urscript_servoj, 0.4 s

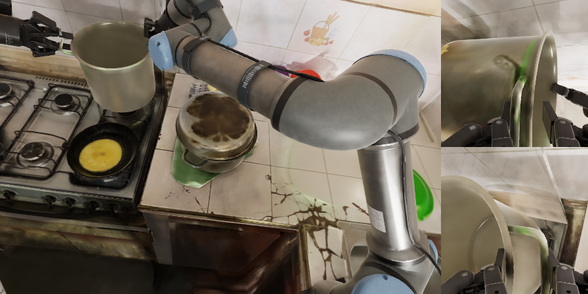R joints -63 -132 -61 -42 97 37, 845 -64 224, 44 36 -82, -5 -91 -42, 42. L joints -77 -143 -47 -91 22 15, 867 194 233, 13 -92 -37, -2 -37 93, 34. Camera 80 3 751, 52 -26 -81, -27 -95 13
servoj([-1.0996, -2.3096, -1.0707, -0.7329, 1.6873, 0.6477]) # right
rq_move(132) # right
servoj([-1.3447, -2.4970, -0.8245, -1.5872, 0.3902, 0.2699]) # left
rq_move(156) # left

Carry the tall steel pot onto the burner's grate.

servoj([-1.0927, -2.3370, -1.0829, -0.6916, 1.6768, 0.6646]) # right
rq_move(249) # right
servoj([-1.3404, -2.5420, -0.7929, -1.6021, 0.3883, 0.3101]) # left
rq_move(155) # left
